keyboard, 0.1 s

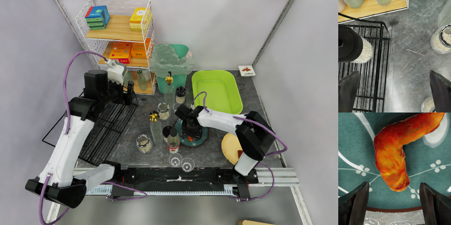R 100 826 318, 4 98 17, 98 0 -21, 59. L -215 553 423, 21 55 81, 95 7 -29, 82. Camera 859, -2 86 50, 100 2 0

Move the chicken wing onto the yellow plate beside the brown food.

R> x1
